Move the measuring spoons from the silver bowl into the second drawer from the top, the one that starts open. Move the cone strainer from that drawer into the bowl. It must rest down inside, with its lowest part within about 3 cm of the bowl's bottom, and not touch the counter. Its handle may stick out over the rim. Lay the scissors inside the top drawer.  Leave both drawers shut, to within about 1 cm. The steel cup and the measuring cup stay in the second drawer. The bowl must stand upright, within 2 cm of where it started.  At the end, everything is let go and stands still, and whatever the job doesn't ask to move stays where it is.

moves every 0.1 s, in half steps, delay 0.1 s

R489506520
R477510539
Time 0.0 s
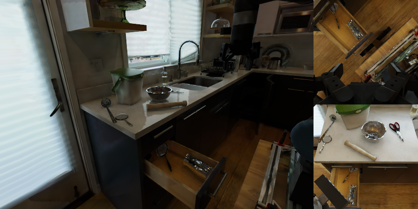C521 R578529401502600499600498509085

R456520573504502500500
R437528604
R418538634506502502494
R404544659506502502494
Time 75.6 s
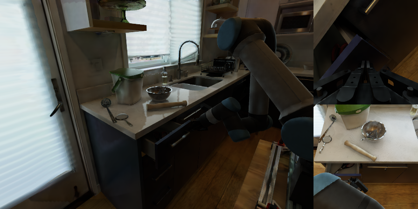C521 R544621448447570548584553514001

R398498587527500529499
R416498570521498523499
R435498552514498516499
R449500539508498510499
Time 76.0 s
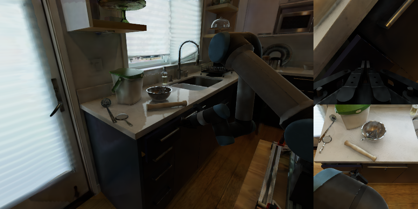C521 R532621459439557556576561521001

R459500533504500506499
R463500529
R473500521
R482500512
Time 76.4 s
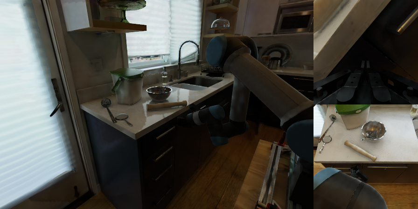C521 R527621463437553557574563523001

R488500506
R494500502
hold
hold
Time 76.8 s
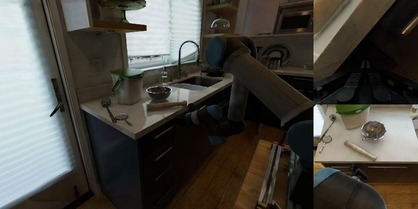C521 R525621465437553557574563523001

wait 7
R512494488
R523490473
R531478459496500494514
R539468449494500490513
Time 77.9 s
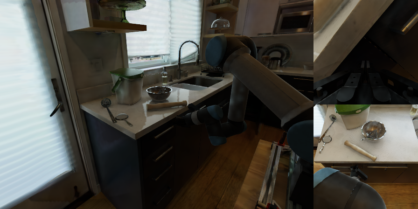C521 R526621463437553557574563522001

R544454437488500484536
R550444429481500479536
R556438418477500475540
R558434412475500473540
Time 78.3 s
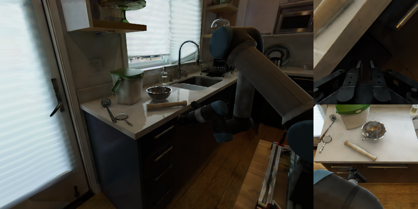C521 R530616456440559554578560520019

R556436414475500473540
R552440419477500475540
R544450431481500479540
R536458443486500482533
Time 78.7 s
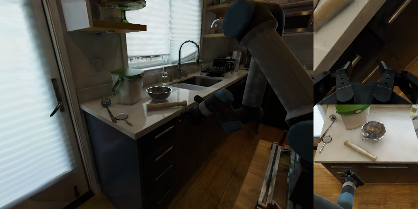C521 R537608447448571547584553514056

R525472461490500488525
R515482476494500492514
R510490486496500494500
R506496492
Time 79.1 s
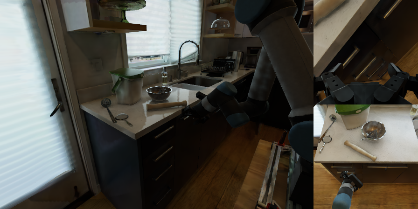C521 R540604442452576544587549511085

R504498496
hold
hold
hold
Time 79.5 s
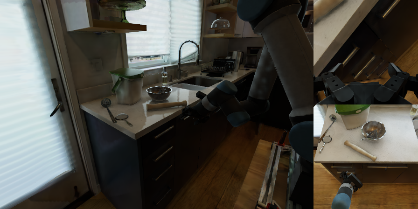C521 R540604441453577543587547511085

hold
hold
hold
hold
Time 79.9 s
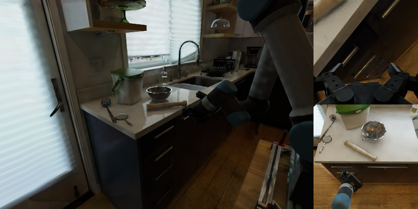C521 R541604441453577543587547511085

hold
hold
hold
hold
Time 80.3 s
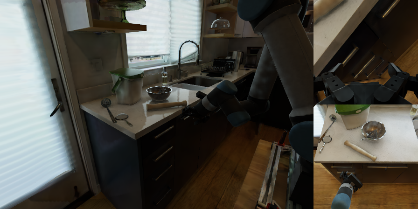C521 R541604441453577543587547511085

hold
hold
hold
hold
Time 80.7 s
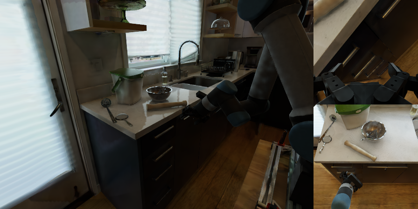C521 R541604441453577543587547511085

done
